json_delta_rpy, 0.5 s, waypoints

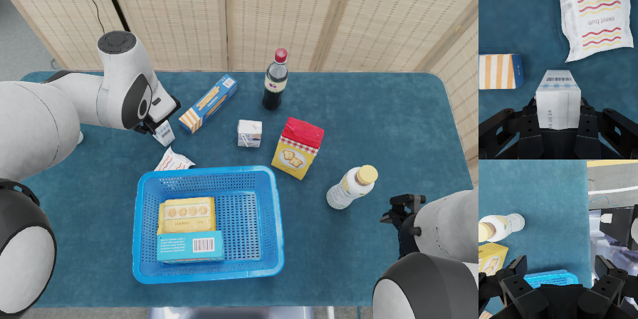R 331 -247 326, 1 0 -100, -100 -2 -1, 85. L 628 269 78, 0 0 -100, -81 58 0, 37. Camera 250 2 855, 36 3 -93, 12 -99 1

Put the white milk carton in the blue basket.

{"left": {"position": {"x": 0.0, "y": 1.0, "z": 1.0}, "rotation": {"roll": -0.1, "pitch": 0.5, "yaw": 0.0}, "grip": 0.00}}
